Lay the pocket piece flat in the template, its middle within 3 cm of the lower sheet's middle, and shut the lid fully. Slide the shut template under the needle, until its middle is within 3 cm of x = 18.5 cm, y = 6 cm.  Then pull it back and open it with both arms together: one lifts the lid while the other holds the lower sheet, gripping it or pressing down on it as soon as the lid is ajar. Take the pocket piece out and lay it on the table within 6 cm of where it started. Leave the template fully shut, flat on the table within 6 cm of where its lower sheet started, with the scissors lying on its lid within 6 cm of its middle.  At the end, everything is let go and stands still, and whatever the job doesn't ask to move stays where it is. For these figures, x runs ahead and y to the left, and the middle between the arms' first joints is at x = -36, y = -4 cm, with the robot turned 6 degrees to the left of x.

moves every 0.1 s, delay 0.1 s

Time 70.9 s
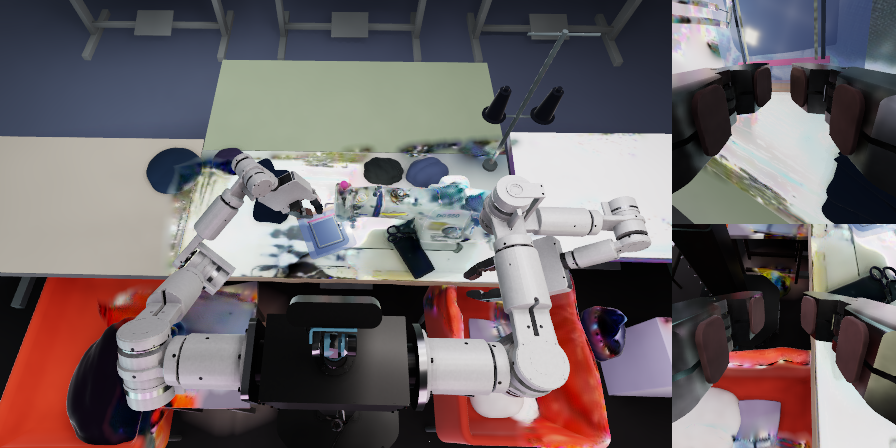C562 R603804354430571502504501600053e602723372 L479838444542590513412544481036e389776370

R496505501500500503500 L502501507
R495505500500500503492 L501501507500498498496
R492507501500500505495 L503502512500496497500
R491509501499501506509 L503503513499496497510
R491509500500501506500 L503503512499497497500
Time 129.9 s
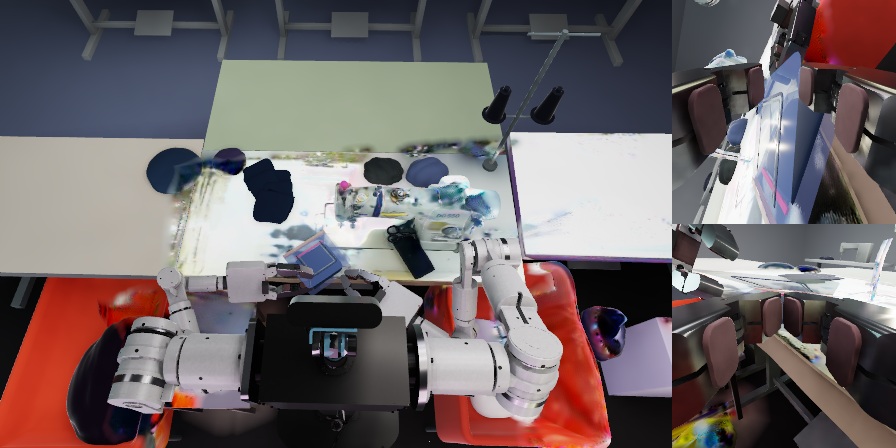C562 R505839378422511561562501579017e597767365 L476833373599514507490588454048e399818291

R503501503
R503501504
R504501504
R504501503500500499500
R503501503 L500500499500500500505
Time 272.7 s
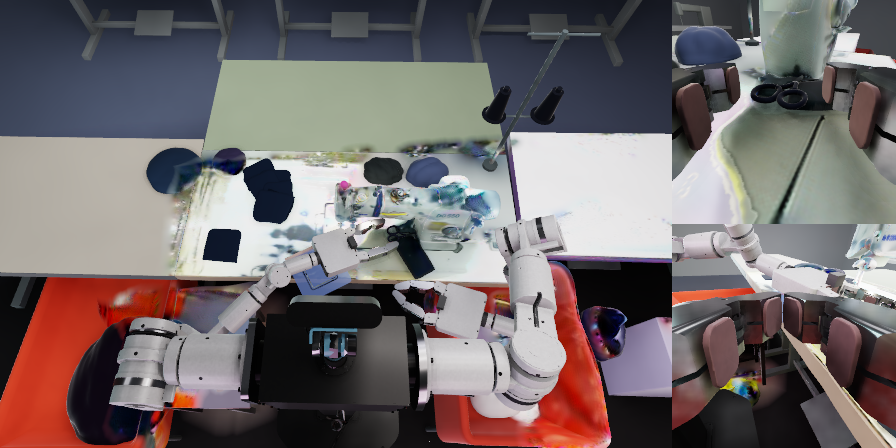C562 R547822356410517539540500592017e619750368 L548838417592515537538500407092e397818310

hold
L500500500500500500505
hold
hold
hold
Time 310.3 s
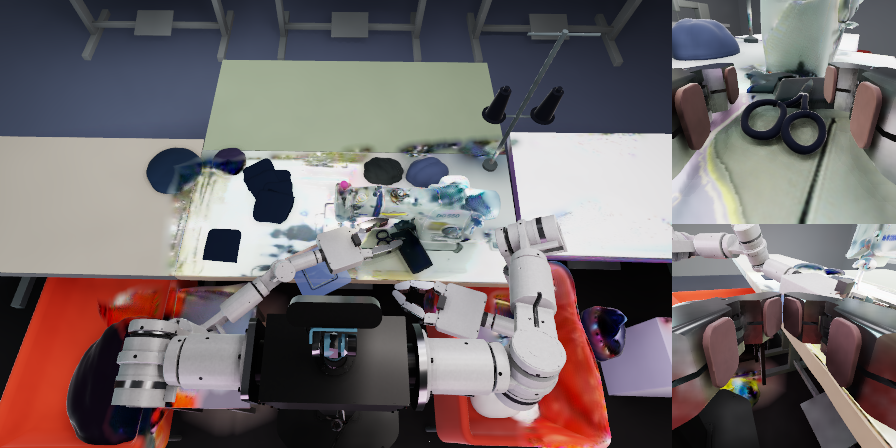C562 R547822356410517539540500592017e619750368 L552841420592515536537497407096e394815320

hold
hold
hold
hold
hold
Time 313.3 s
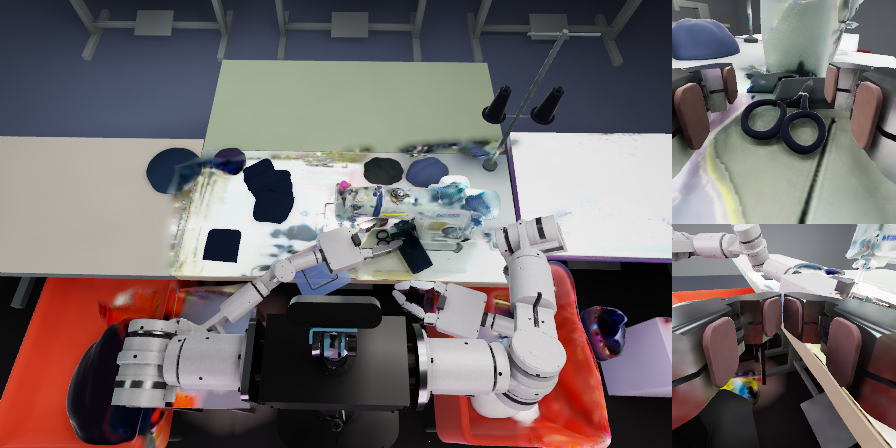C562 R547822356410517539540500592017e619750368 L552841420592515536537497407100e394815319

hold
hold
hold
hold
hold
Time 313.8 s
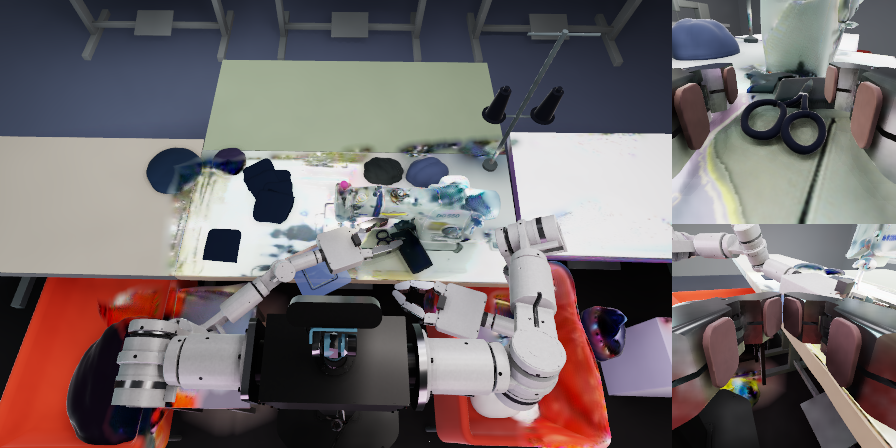C562 R547822356410517539540500592017e619750368 L552841420592515536537497407097e394815319

hold
hold
hold
hold
hold
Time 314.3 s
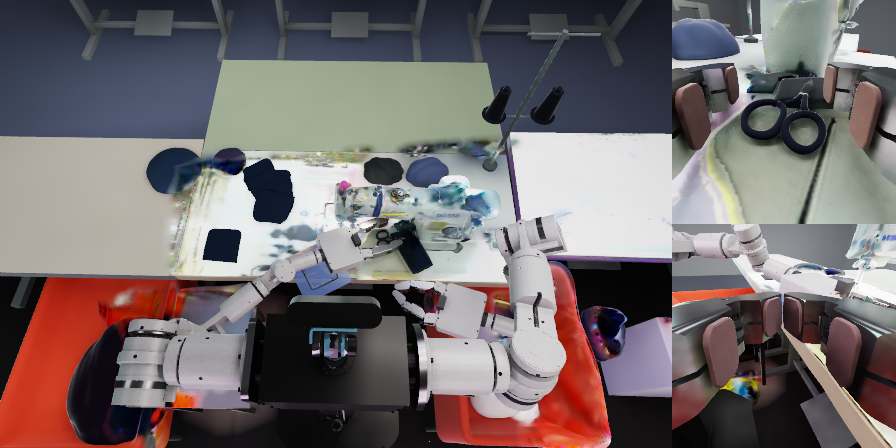C562 R547822356410517539540500592017e619750368 L552841420592515536537497407095e394815319

L500500500500500500505
hold
hold
hold
hold
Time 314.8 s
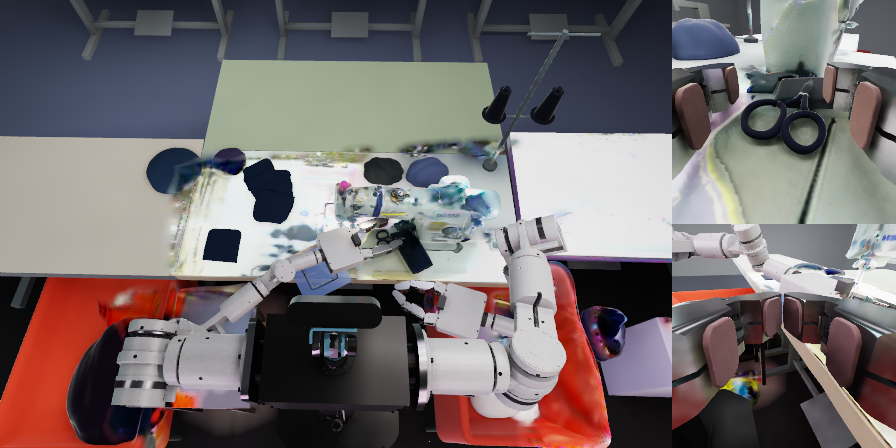C562 R547822356410517539540500592017e619750368 L552841420592515536537497407101e394815319

hold
L499500500
L498500499
L498500499
L498501499500501500500
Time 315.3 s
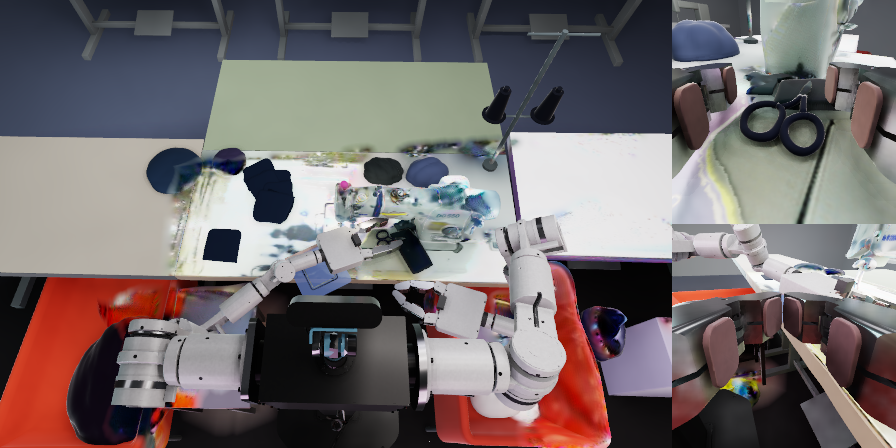C562 R547822356410517539540500592017e619750368 L552841419592514536537497407100e394815319

L498501499
L497500500
L498500499
L498500499500501500500
L497500499
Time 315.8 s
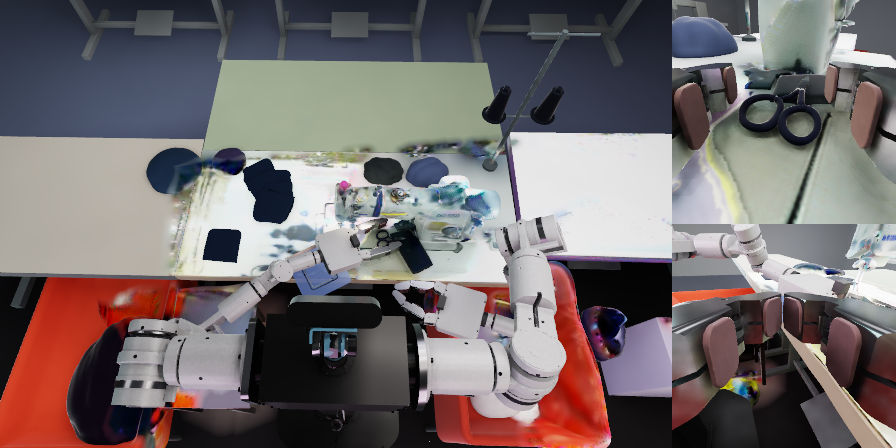C562 R547822356410517539540500592017e619750368 L551842418593515535536496407098e392815320

L497500500
L498500499
L498500499501501500500
L498500499
L497501500
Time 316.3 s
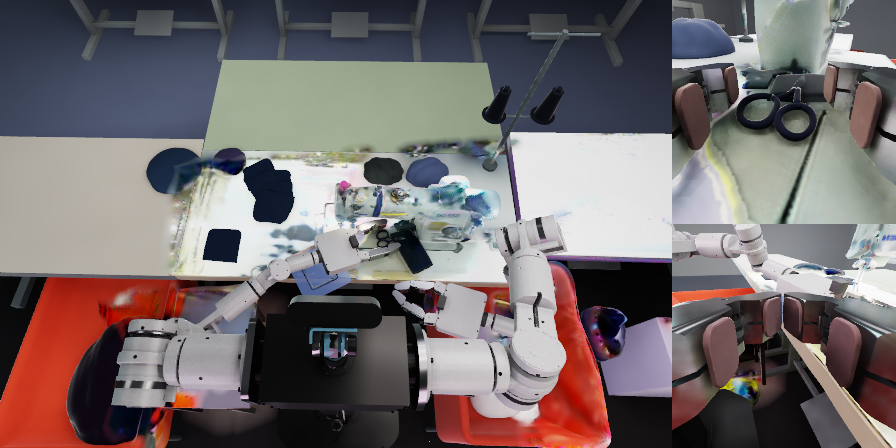C562 R547822356410517539540500592017e619750368 L550842417593514534534498406096e391815321

L497500499
L498500499
L498500499500501500500
L498500499
L497500500
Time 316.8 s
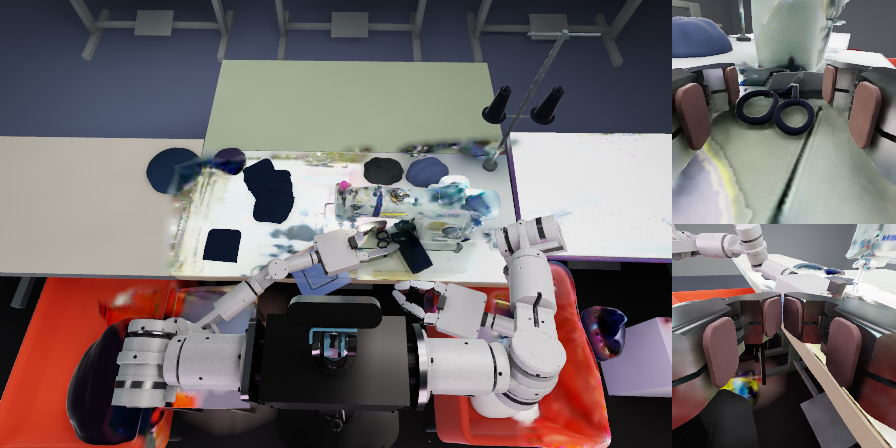C562 R547822356410517539540500592017e619750368 L549842416594515532533497406101e389815321

L497500499
L498500499500501500500
L498500499
L497500500
L498500499
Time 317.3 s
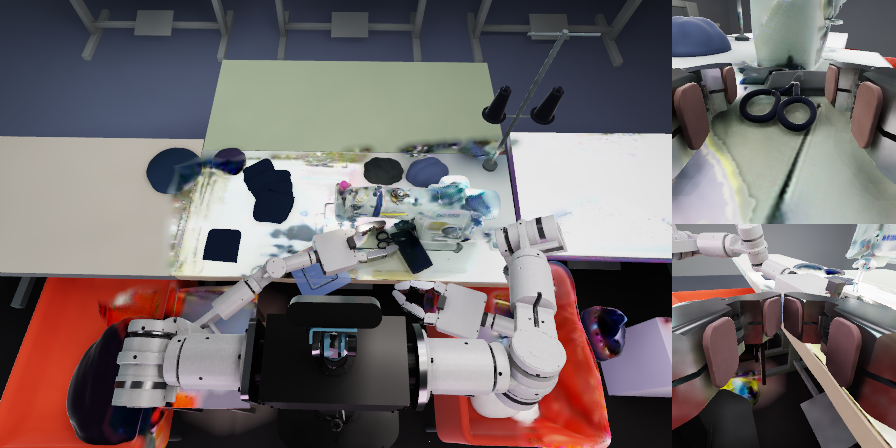C562 R547822356410517539540500592017e619750368 L548842416594515532532497405099e388814322

L498500499501501500500
L498500499
L497500500
L497500499
L498500499500501500500
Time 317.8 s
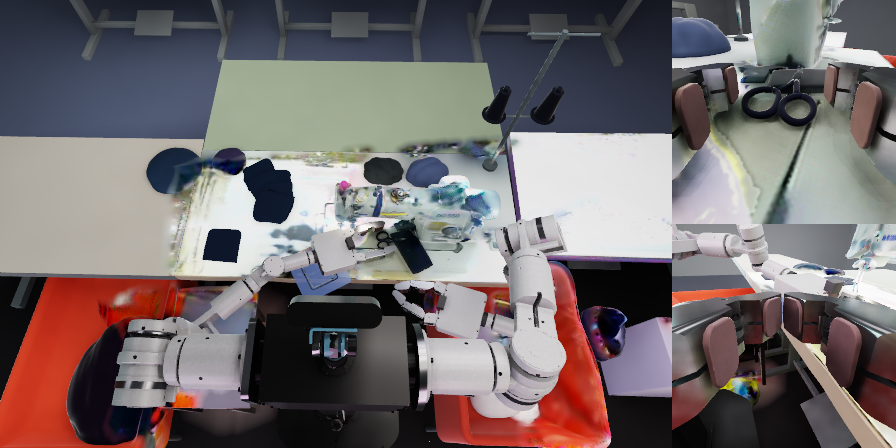C562 R547822356410517539540500592017e619750368 L547842415594514531531499405097e387814322

L498500499
L497500500
L497500500
L498500499500501500500
L498500499
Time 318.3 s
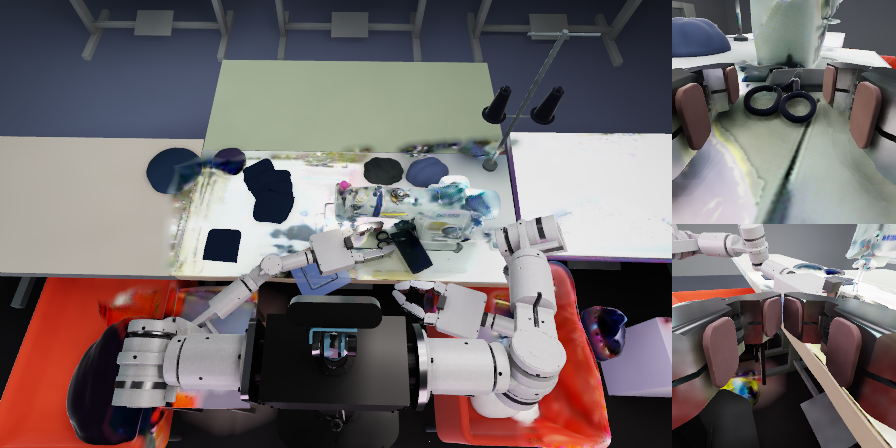C562 R547822356410517539540500592017e619750368 L546842414595514529530498405097e386814322

L497500500
L497500499
L498500499500501500500
L498501499
L497501500
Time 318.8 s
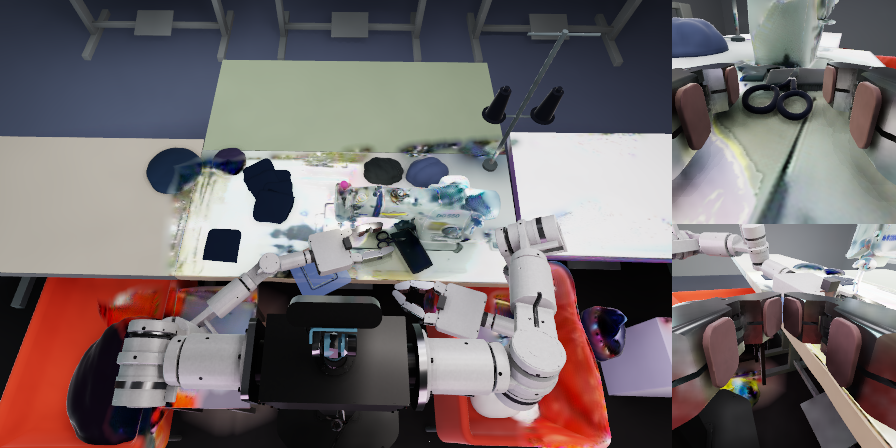C562 R547822356410517539540500592017e619750368 L544842414595514528529498404101e385814322

L498500499501501500500
L498500499
L497500500
L497500499
L498500499
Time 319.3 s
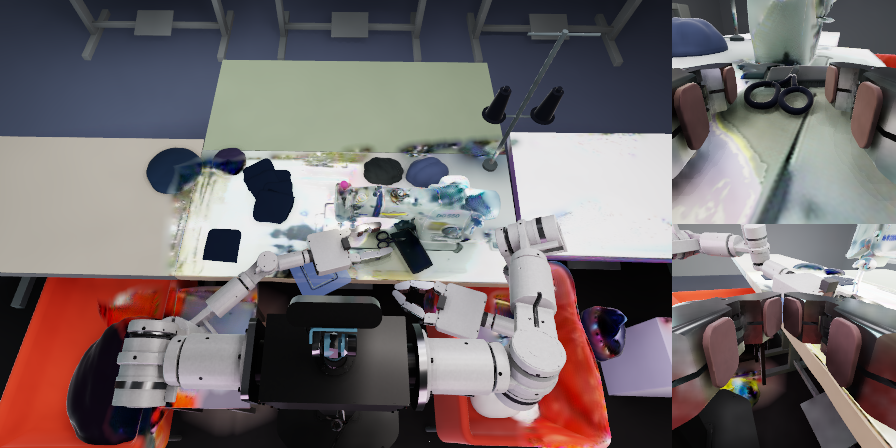C562 R547822356410517539540500592017e619750368 L543842414595514528528499404100e385814322

L498500499500501500500
L498500499
L497500500
L498500499
L498501500
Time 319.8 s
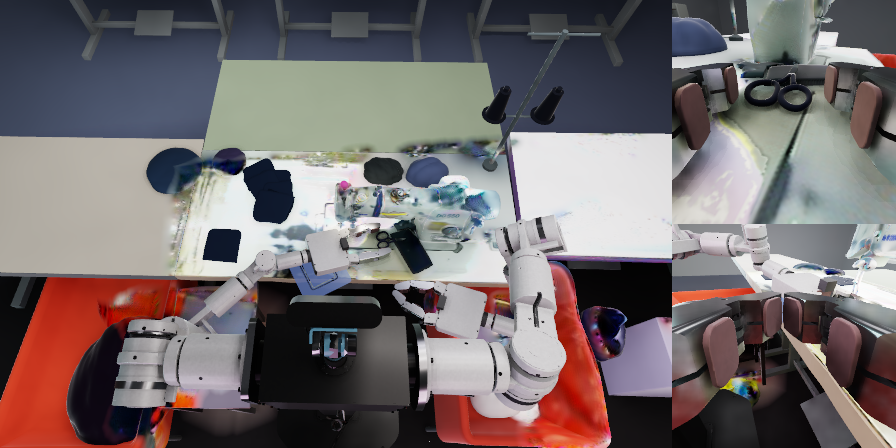C562 R547822356410517539540500592017e619750368 L542842413595514527527499404096e384814322

L499501500500501500500
L499502500
L499502500
L499501500
L499502500
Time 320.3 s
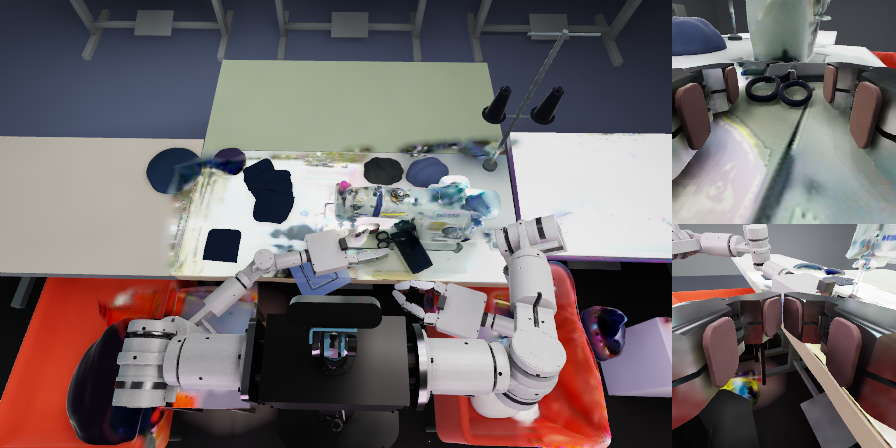C562 R547822356410517539540500592017e619750368 L541843413596514526526499404100e384814323

L500502500
hold
L499502500
L499502500
L500502500
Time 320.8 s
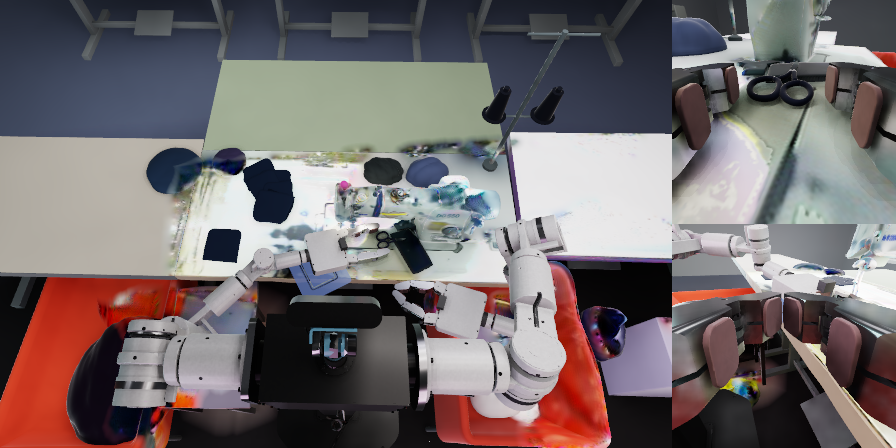C562 R547822356410517539540500592017e619750368 L541843413596514526526500403099e384814323

L500502500
L500500500
hold
hold
hold
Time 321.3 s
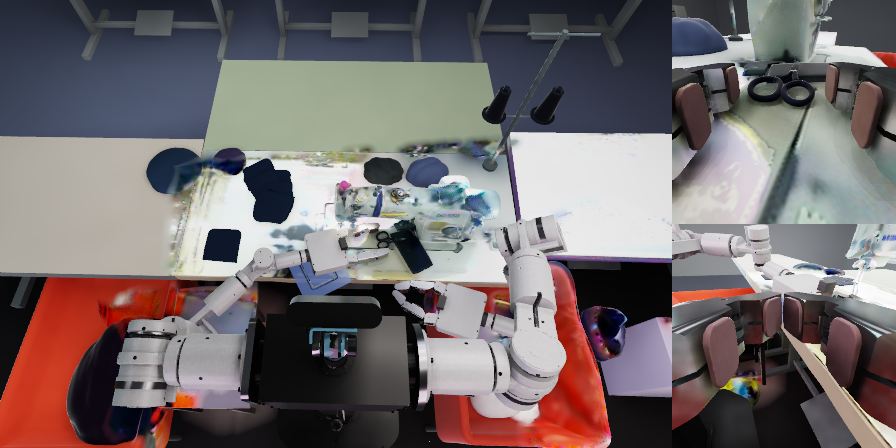C562 R547822356410517539540500592017e619750368 L541843414596514526526500404099e384814323

L500499500500500500495
L500499500500500500495
L500499500501500500492
L500499500500500500492
L500500500500500500492
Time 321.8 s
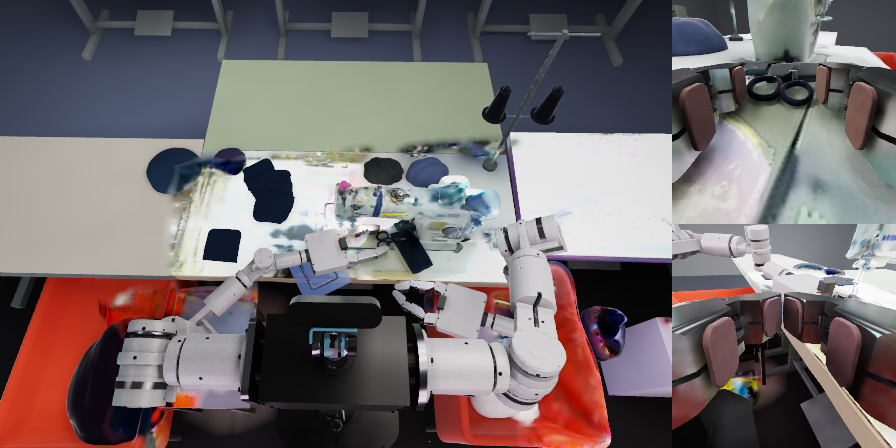C562 R547822356410517539540500592017e619750368 L541843414596514526526499404085e384814322

L500500499501500500492
L500499500500500500505
hold
L500500500500500500506
hold
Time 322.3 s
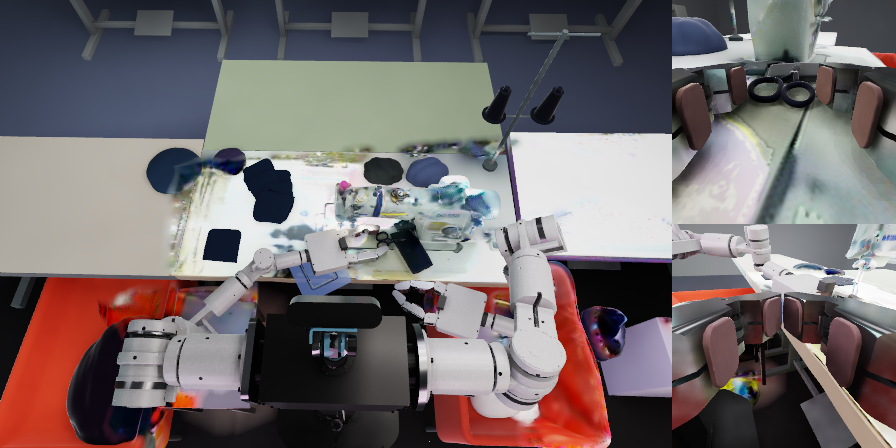C562 R547822356410517539540500592017e619750368 L541843413596514526526499404073e384814322

hold
L500500500500500500505
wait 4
L499496500
L498491499
L497490498
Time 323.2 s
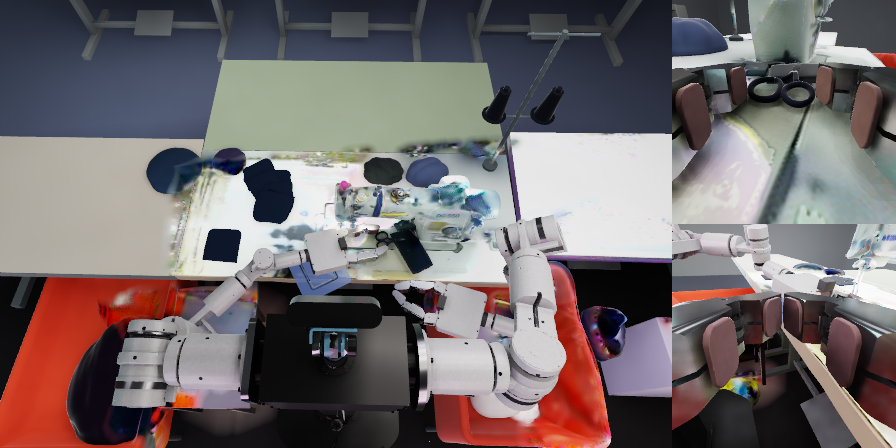C562 R547822356410517539540500592017e619750368 L540842413596514526526499404073e383814322

L497490499
L499494500
hold
hold
hold
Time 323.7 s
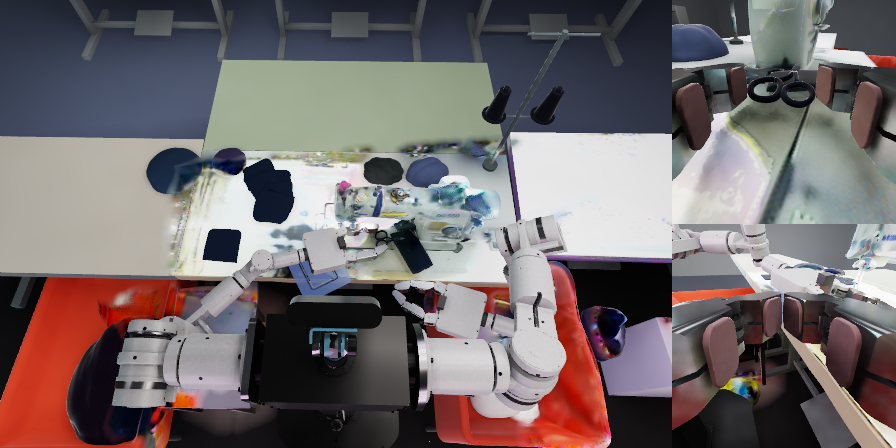C562 R547822356410517539540500592017e619750368 L540840413596514526526499404073e380813322

L494500497
L489500495
L488500495
L488500495
L487500495
L487500495
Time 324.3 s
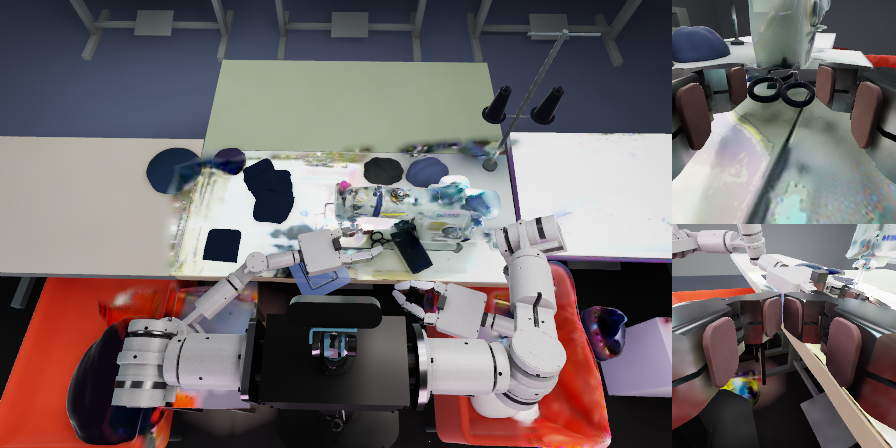C562 R547822356410517539540500592017e619750368 L534839411596514526526499404073e376813320

L487500495
L487500495
L487500495
L487500494
L493501497
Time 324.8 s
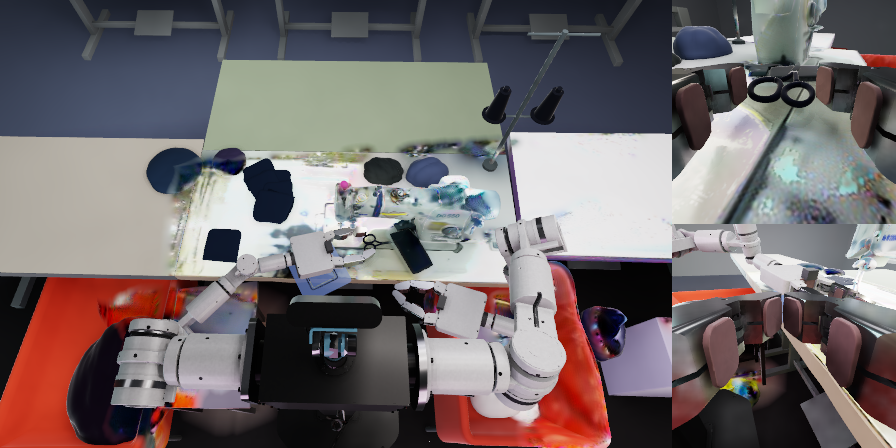C562 R547822356410517539540500592017e619750368 L527839408596514526526499404073e371813316

L492501497
L488500496
L486500495
L487500495
L488501495
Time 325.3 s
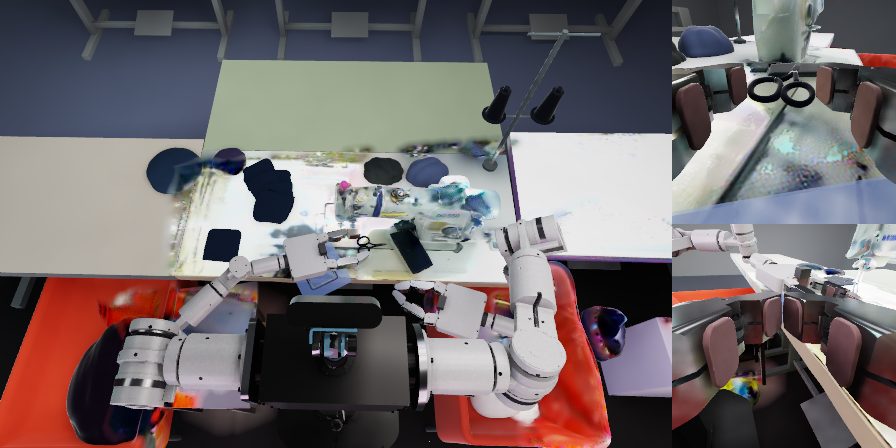C562 R547822356410517539540500592017e619750368 L521839406596514526526499404073e366812313

L488501495
L487501495
L487501495
L487500495
L488500496e488496497
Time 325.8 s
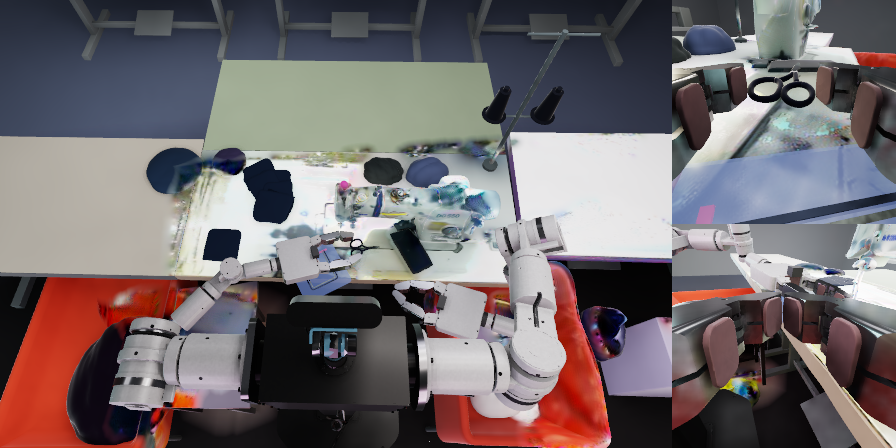C562 R547822356410517539540500592017e619750368 L515839404596514526526499404073e361811310

L488501495e487495497
L487501495
L487500495
L487501495
L488501495
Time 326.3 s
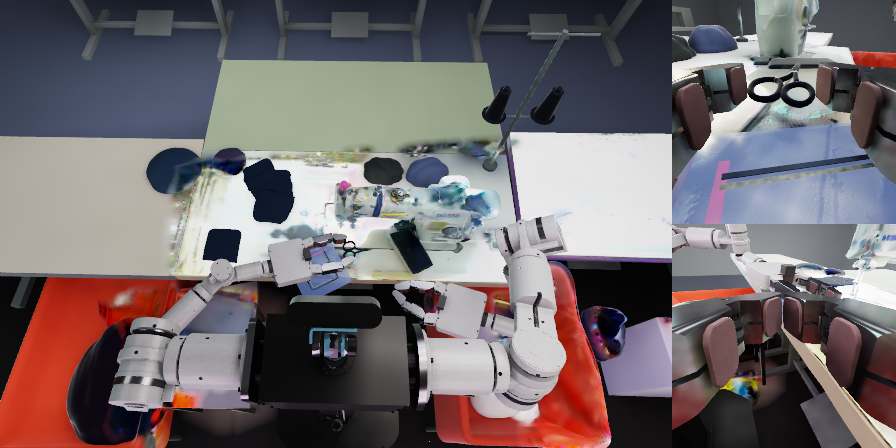C562 R547822356410517539540500592017e619750368 L508839402596514526526499404073e356810307

L487501495
L487500495
L487500495
L487500495
L488501496
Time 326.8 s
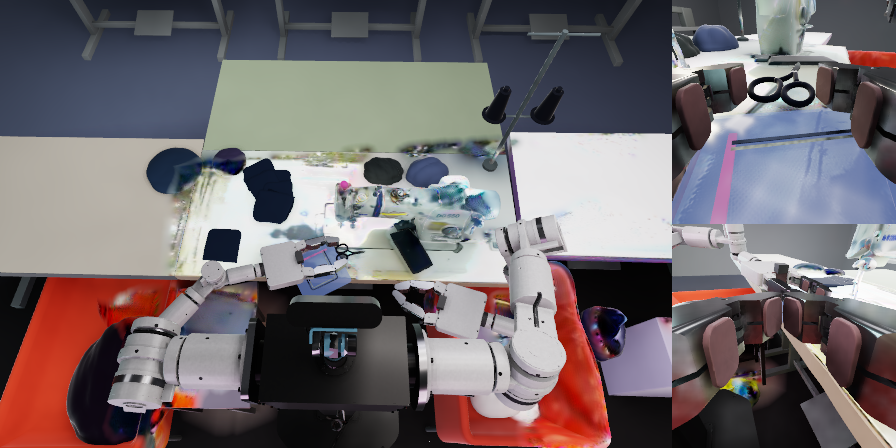C562 R547822356410517539540500592017e619750368 L501839399596514526527499404073e352808303

L488501496
L487501495e488494496
L487500495e488493496
L487501495
L488501496
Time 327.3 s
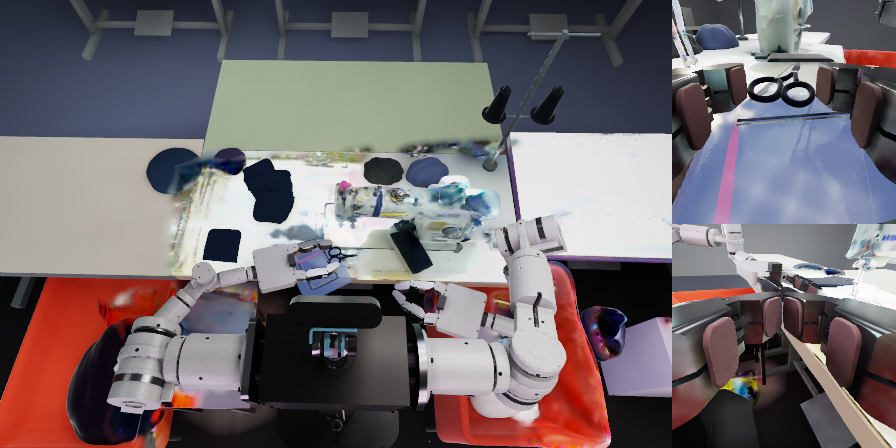C562 R547822356410517539540500592017e619750368 L494839397596514526527499404073e347806300

L488501495
L487500495
L487500495
L486501495
L488501496e490493497
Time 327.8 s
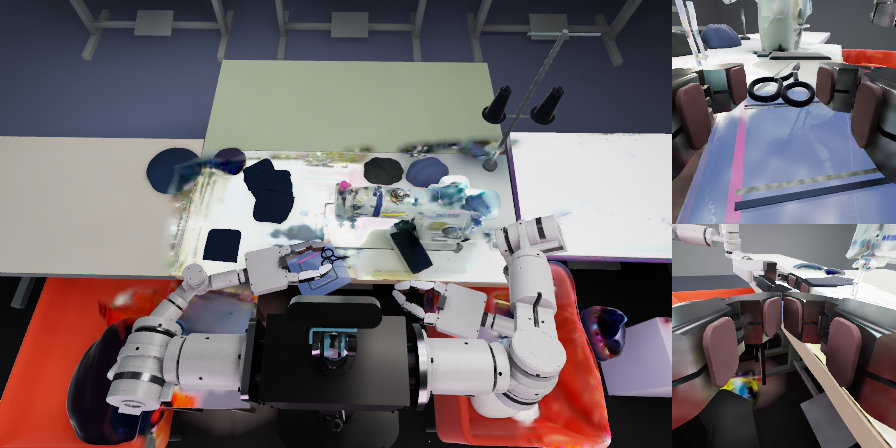C562 R547822356410517539540500592017e619750368 L487839395596514526527499404073e344804296

L489501496e490493498
L489502496
L490502497
L491501497
L493501497
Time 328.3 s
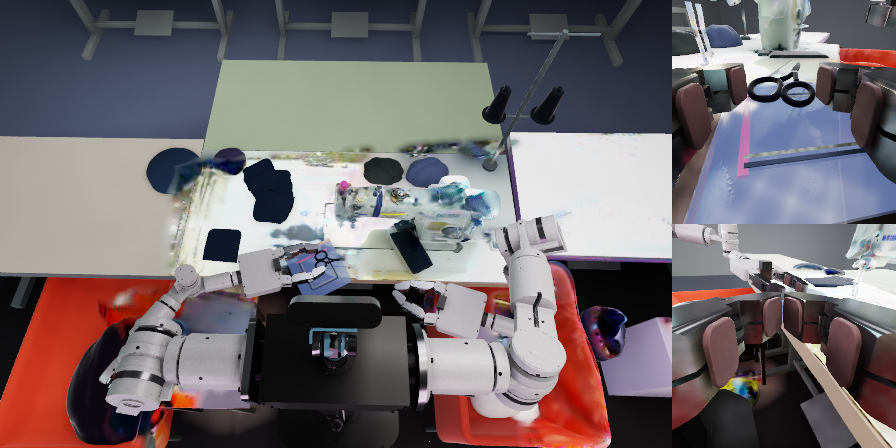C562 R547822356410517539540500592017e619750368 L482839393596514526527499404073e341802294

L494502498
L494502499
L494501499e493495501
L494501498e492494502
L495502498
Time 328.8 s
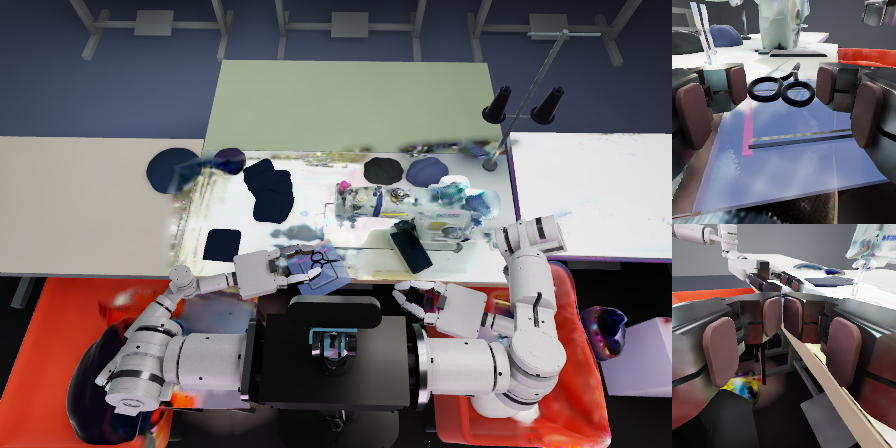C562 R547822356410517539540500592017e619750368 L478839392596513526526500404073e339800293

L496502499
L496501499
L497501499
L497501499
L497500499e494495502
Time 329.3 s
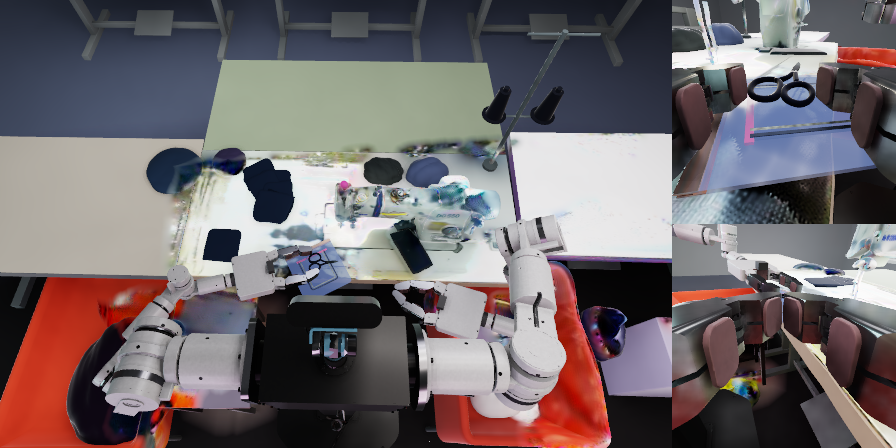C562 R547822356410517539540500592017e619750368 L477840391596514526527499404073e338799293

L497500499e493494503
L498501498
L498501499
L498501499
L498501500
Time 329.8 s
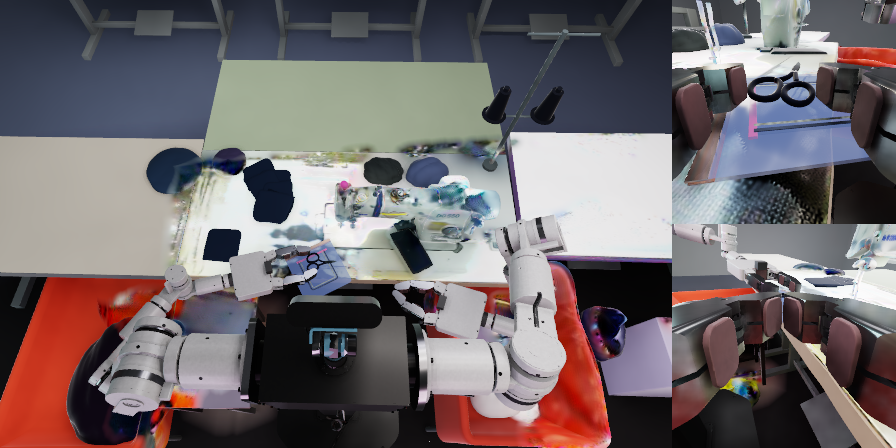C562 R547822356410517539540500592017e619750368 L475840391595514527527499404073e336798293

L498501500
L497500499e494495503
L497500499e493494504
L498501499
L498501499
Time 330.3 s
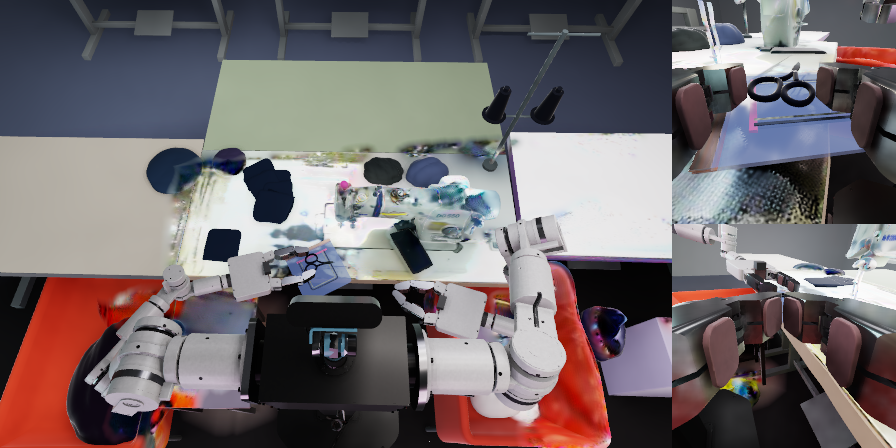C562 R547822356410517539540500592017e619750368 L474841391595514526527499404073e334796294

L498501499
hold
hold
Le496497503
Le496497503
hold
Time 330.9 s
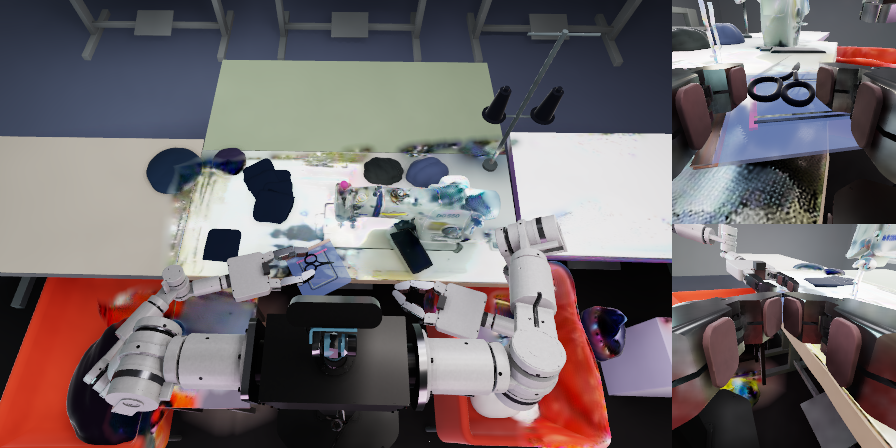C562 R547822356410517539540500592017e619750368 L474841390596514526527499404073e333796294

hold
hold
L500501500
L500502500
L500502500
L500503500
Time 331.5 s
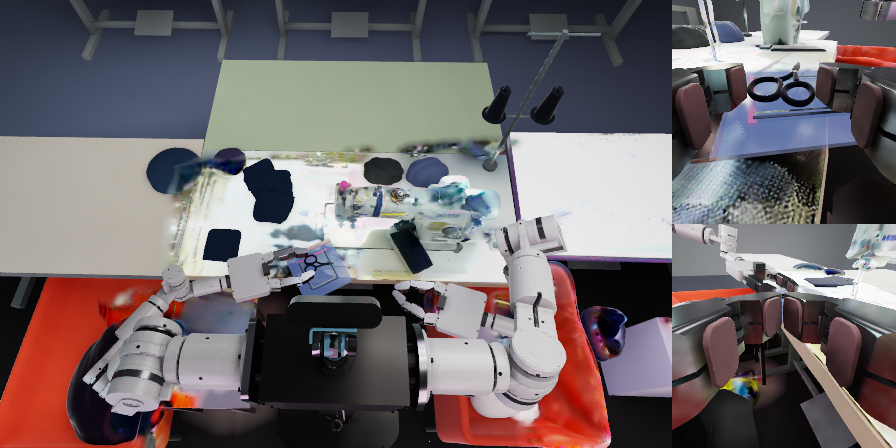C562 R547822356410517539540500592017e619750368 L473842390595514526527500404073e333796294

L499502500
Le496497503
Le496497504
hold
hold
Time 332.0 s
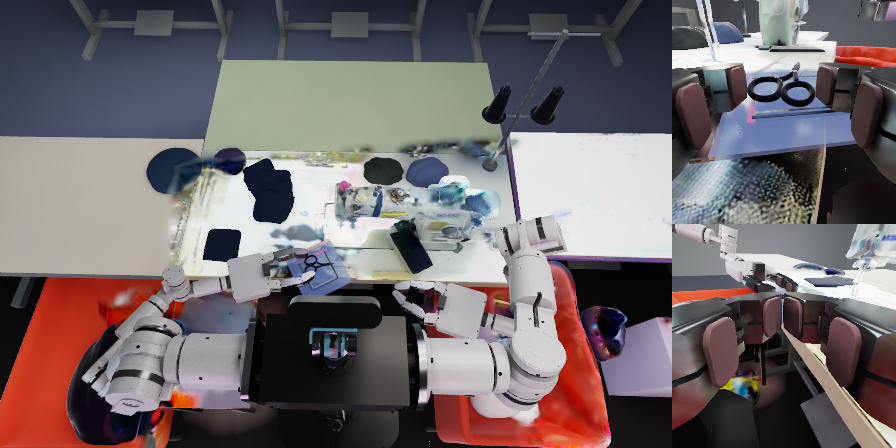C562 R547822356410517539540500592017e619750368 L473842390596513526526500404073e333795295

L500500500500500500514
L500500500500500500514
L500500500500500500513
L500499501500500500509
L497492499500500500509
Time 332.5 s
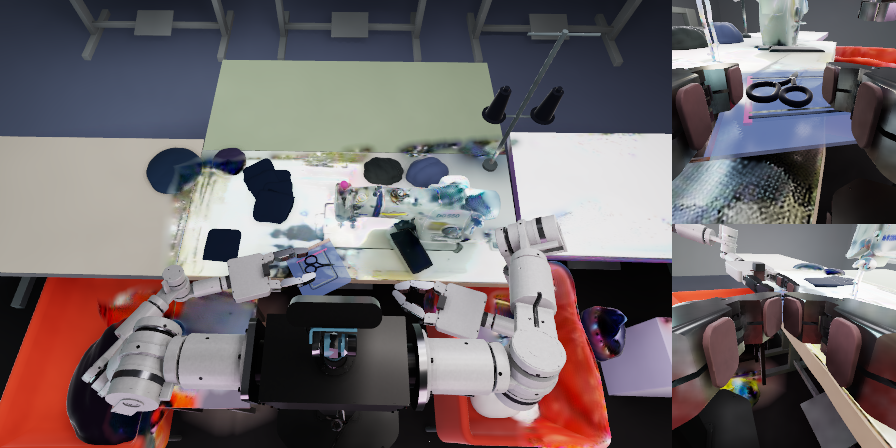C562 R547822356410517539540500592017e619750368 L473841390596513526526499404092e332794295

L493484497500500500506e485485501
L485481496500503500500e481481506
L479482495500505501506
L481487499501504501500
L486492499501504500500
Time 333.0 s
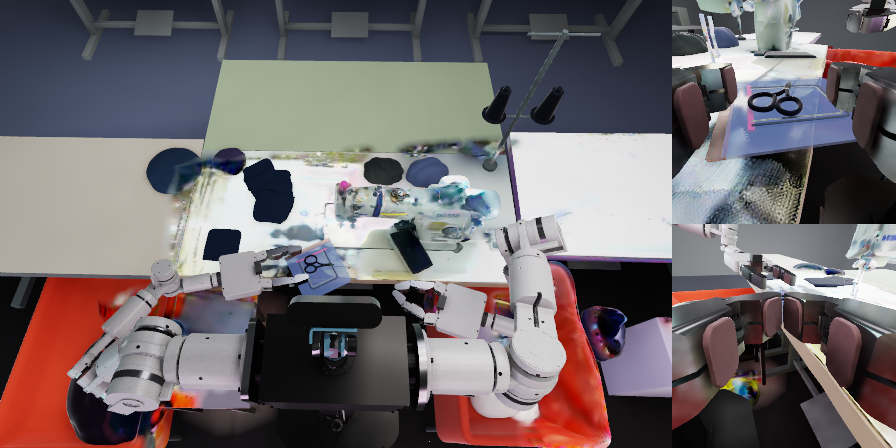C562 R547822356410517539540500592017e619750368 L466834389597514522522499402102e326788298

L487493499500504500500
L488493500500503500500
L489494500500503500500
L490495499500503501500e493490510
L491495501501502501500e493490509
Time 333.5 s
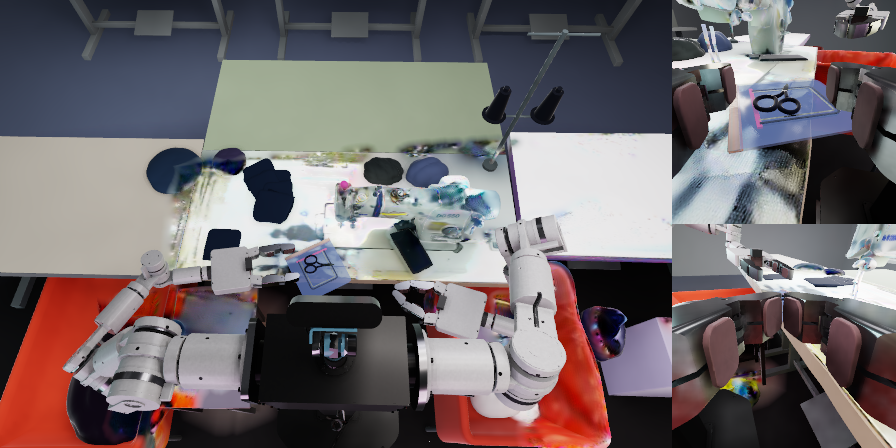C562 R547822356410517539540500592017e619750368 L460830388598514515515499401101e324785301

L492496499501502500500
L493496499500502500500
L493496500
L494496500500502500500
L495497500
